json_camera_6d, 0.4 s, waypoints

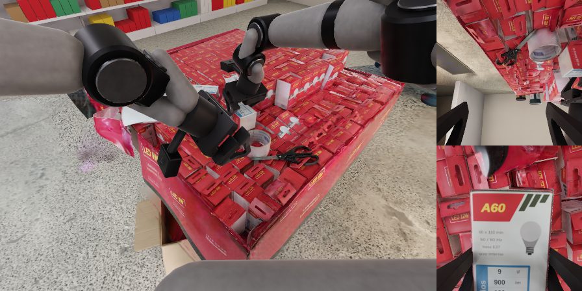R 60 -108 642, -17 49 85, 86 -35 38, 58. L 28 -14 403, 57 28 77, -50 -63 60, 76. Base. Camera 500, -1 -69 -73
{"right": {"position": [0.060, -0.108, 0.642], "rotation": [-0.484, -0.796, 0.364, 0.858, -0.350, 0.376], "gripper": 0.058}, "left": {"position": [0.028, -0.014, 0.403], "rotation": [-0.653, 0.726, 0.216, -0.500, -0.628, 0.597], "gripper": 0.076}, "base": [0.000, 0.000, 0.000]}

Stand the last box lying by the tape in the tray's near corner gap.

{"right": {"position": [0.057, -0.128, 0.619], "rotation": [-0.487, -0.793, 0.366, 0.855, -0.349, 0.382], "gripper": 0.056}, "left": {"position": [0.028, -0.014, 0.403], "rotation": [-0.652, 0.727, 0.217, -0.501, -0.627, 0.597], "gripper": 0.078}, "base": [0.000, 0.000, 0.001]}
